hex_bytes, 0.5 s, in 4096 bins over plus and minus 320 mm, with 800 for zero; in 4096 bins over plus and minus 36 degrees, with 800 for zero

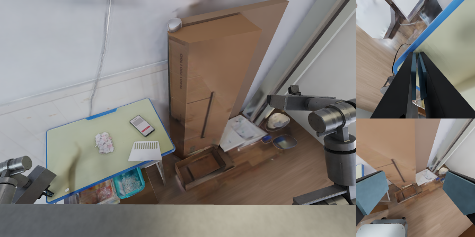R 401 477 467, 0 65 76, 100 2 -2, 82. L -604 839 210, 1 100 -1, 34 0 94, 3. Base. Camera 851, 0 79 62, 100 0 0

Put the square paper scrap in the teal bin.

8008008008008008000008028117A17F2801809FFF800800800
